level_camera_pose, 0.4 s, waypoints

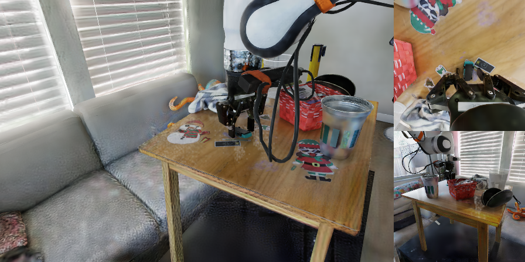R 101 317 578, 1 100 0, -89 1 -46, 58. Camera 334, -3 47 88, 100 6 0
R525579395501600500411501454058

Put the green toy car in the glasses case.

R525579395501600500411501454018
